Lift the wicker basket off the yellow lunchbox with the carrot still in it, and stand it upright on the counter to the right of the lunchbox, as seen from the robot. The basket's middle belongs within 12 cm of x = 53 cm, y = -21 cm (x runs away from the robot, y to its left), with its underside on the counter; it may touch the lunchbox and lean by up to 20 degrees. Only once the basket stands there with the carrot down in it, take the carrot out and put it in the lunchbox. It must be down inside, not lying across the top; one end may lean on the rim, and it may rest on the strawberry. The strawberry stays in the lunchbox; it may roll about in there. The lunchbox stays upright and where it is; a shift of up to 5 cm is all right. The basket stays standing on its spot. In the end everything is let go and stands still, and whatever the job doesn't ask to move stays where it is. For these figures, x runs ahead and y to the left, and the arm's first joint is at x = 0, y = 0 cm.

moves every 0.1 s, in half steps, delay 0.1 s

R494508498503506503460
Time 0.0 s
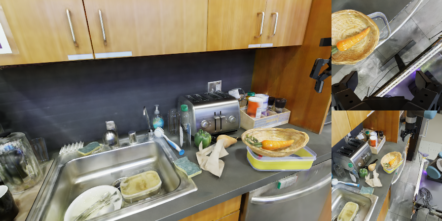C520 R630537369501600498592498461085

R488516495505512504460
R475534493512528507460
R466546491515540510475
R455560486520552514490
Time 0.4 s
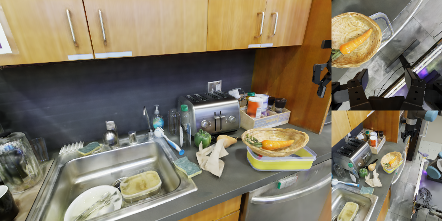C520 R627541369498600503588503452050

R450564485520554514500
R447568482521556515500
R447568482521556515500
R447570482523558516500
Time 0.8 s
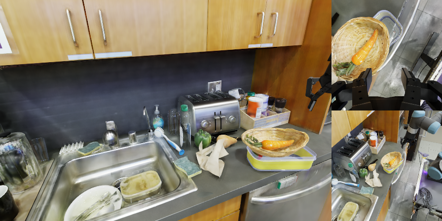C520 R619552367493598518566518427045

R447570482521558515500
R450570482521558515500
R450568482521556515500
R454566483520552514500
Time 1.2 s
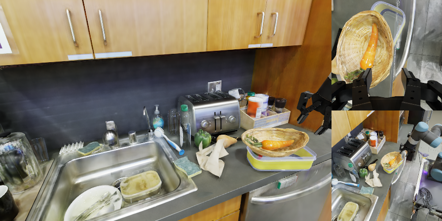C520 R610563364494594535533535412045

R457562483518548512500
R470548486512536510500
R478536489509526508500
R491520492503512503500
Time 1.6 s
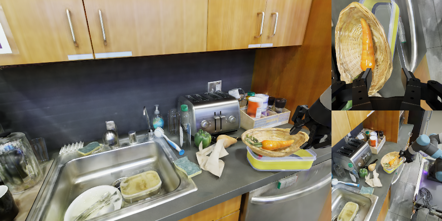C520 R602573362498588547504547412045

R495512493
R501506496
R501506496
R500506497
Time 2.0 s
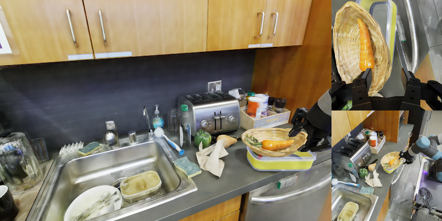C520 R602574362499588547502547412045

R500504497
hold
hold
hold
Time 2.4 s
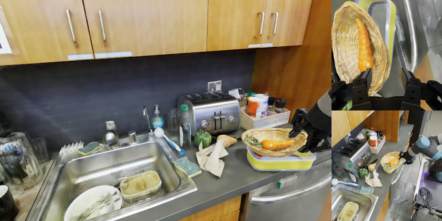C520 R602574362499588547502547412045

hold
R501514506
R501528514
R501556527
R502570535
R501576537
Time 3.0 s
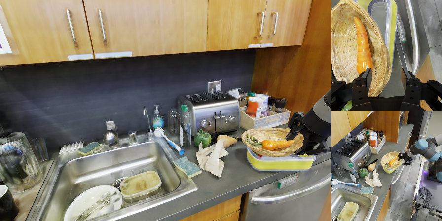C520 R602580365499588547502547412045

R501566534
R502552525
R502540520
R502522510500498500460
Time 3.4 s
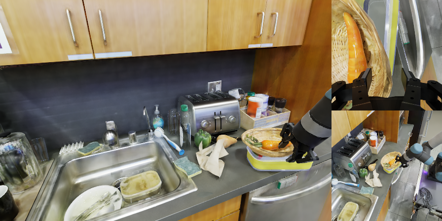C520 R602591370499588547502547412045

R502512504500498500460
R502504501500498500460
R502504501500500500470
R502502501500500500485
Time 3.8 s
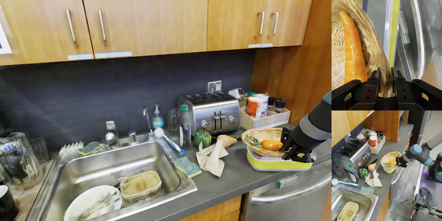C520 R602593371498588547503547412013

R502500501500500500487
R502500501498500499487
R502500501500500500487
R502486501
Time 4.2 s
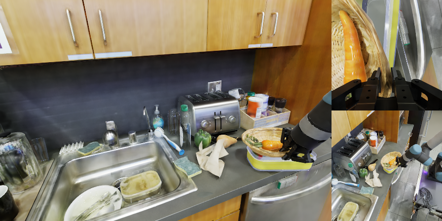C520 R602593371499588547503547412013

R500472500
R508448506
R515434513
R540440530499500502490
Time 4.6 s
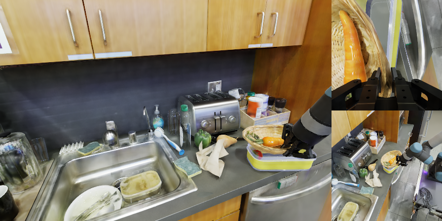C520 R603588372498588547503547412013

R557456541
R585480560500502503490
R596488569500500503490
R607498575
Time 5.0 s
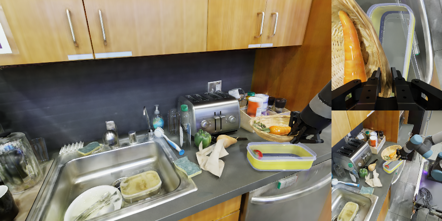C520 R614581380497588547502547412013

R607496575497500503490
R608498573
R610498574499500504490
R607500575
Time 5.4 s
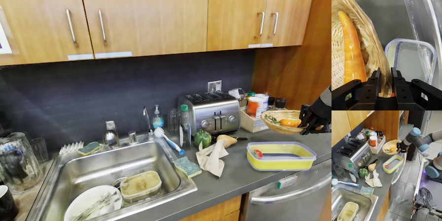C520 R633581393496589546501546411013

R607498575499500504490
R605506573
R605514571497500503490
R584536559
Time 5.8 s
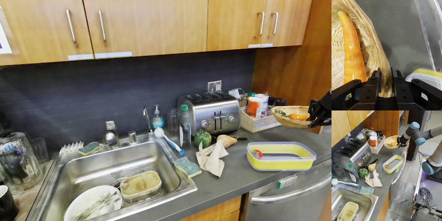C520 R652581406494589545500546411013

R566552546497500503490
R534578525
R520590514
R503588503
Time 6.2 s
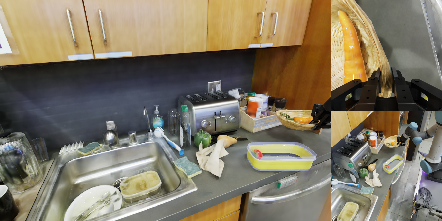C520 R662592413493589544500545410013

R502578501
R500556500
R500544500
R498532499
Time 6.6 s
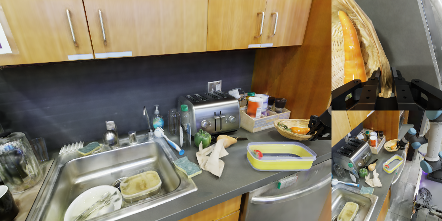C520 R663605414493589545500545411013

R498530499
R498520499
R498510499
hold
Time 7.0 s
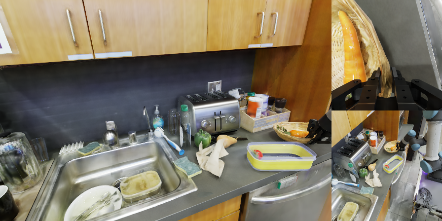C520 R663608414493589545500545411013

hold
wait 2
R500502497500500500527
R500500497500500500527
R498500499500500500527
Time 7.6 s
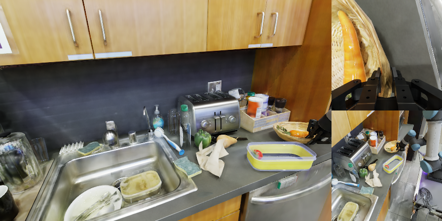C520 R663609414493589545500545411018

R500500500500500500518
R502498501500500500506
hold
hold
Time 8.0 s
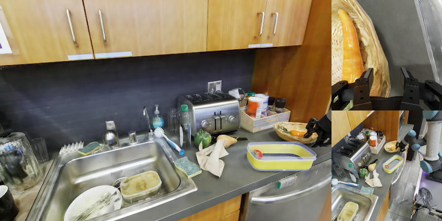C520 R663609413492589544500544410040

R501486496
R503474490
R505450478
R507434472
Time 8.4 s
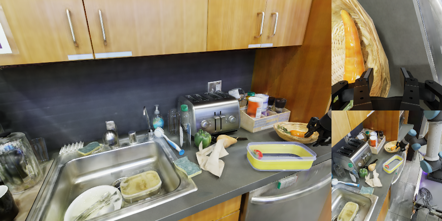C520 R663606412492589544500544410040

R502428488490500497522
R498434509480498496522
R489444548464496494522
R483450569455494492510
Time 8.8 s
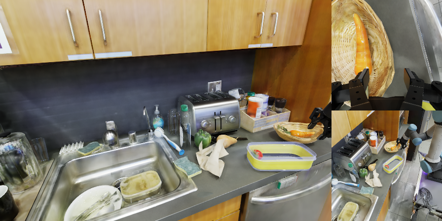C520 R663595411494593536501537407057

R478458583449494489500
R479462579452494489500
R485474560464496494500
R489480542475498495500
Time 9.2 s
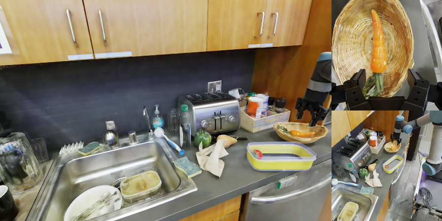C520 R660587425498600508506508400062

R493494518488500498500
R496496507
hold
hold
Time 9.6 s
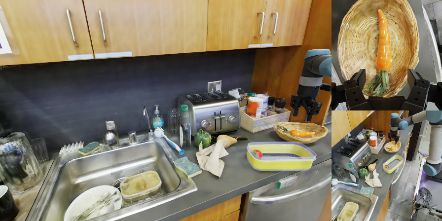C520 R659585428500600500506500400062

hold
R499518502
R500536503500502500500
R502570507500506500500
R502588507500510500500
R501594506500508500500
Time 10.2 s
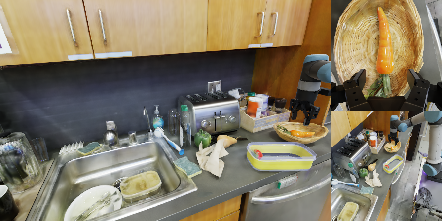C520 R659593429500600500504500400062

R500584503
R500564500
R498550499
R500528497497500500460
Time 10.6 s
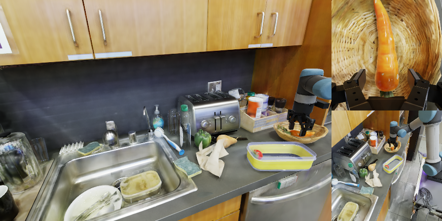C520 R660606430500600501501501400062

R500514497497500500460
R498504499497500500460
R500504500500500500460
R500504500500500500466
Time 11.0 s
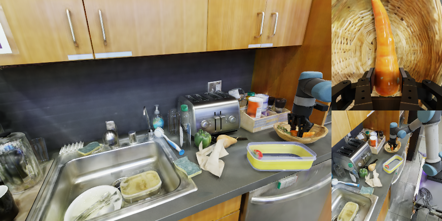C520 R660609430500600500501500400034

R498504499500500500467
R500504497500500500467
R500504497500500500467
hold
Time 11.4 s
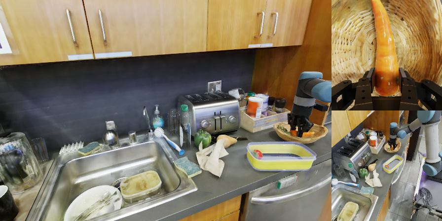C520 R660609430500600500501500400033

hold
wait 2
R500486497
R500470497
R500432497
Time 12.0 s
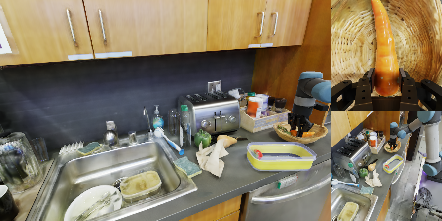C520 R660608430500600500501500400033

R498404499
R483388489
R468394476
R438426452
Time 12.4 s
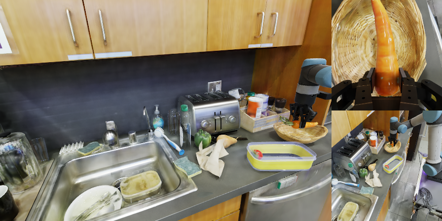C520 R658593428500600499501500400033

R420452437
R400484423
R397494421
R394502418
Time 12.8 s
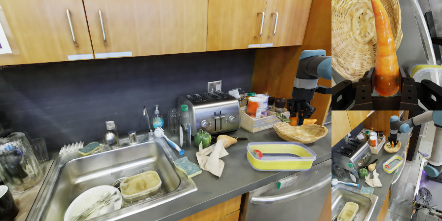C520 R644585417500600500501500400033

R395502417
R400502420
R406502425
R431500446
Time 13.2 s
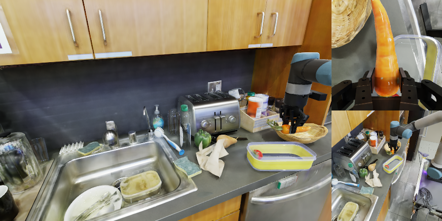C520 R625586402500600500501500400033

R449500461
R478498482
R489498491
hold
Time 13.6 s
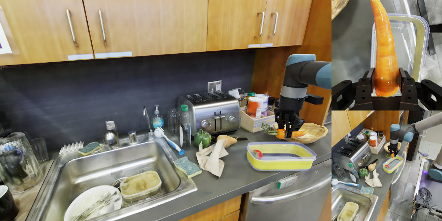C520 R617586396500600500501500400033

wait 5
R489504491500498510490
R480508484499498517490
R466524472499500530490
R460538470501502534490
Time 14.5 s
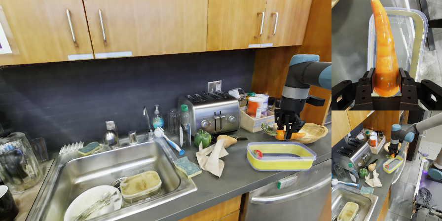C520 R615587394493600500502500400033

R472566477500500526490
R486584489500500513490
R498588499
R500576500
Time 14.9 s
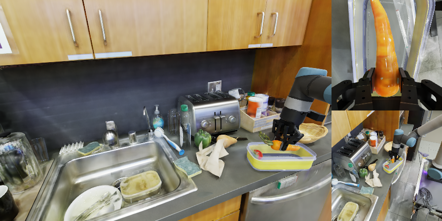C520 R610601390480598500502500400033

R502556501
R503544500
R503524500
R503512500
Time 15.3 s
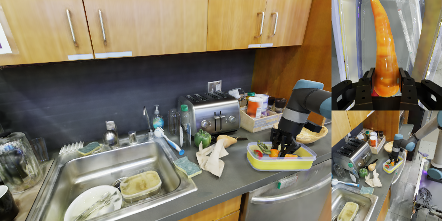C520 R610608390480598500502500400033

R503504500
R503504500
hold
hold
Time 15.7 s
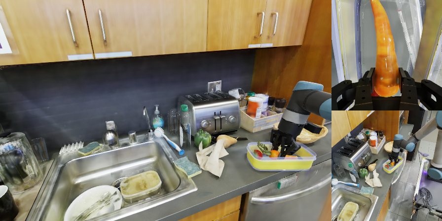C520 R610609390479598500502500400033

R500502500500500500514
R500500500500500500509
R500500500500500500509
R500500500500500500506
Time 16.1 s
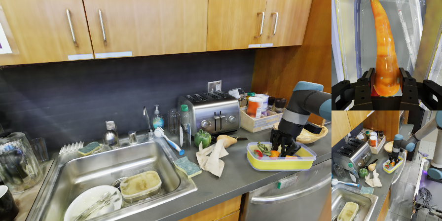C520 R610609390479598499502500400043

hold
hold
hold
R500486500
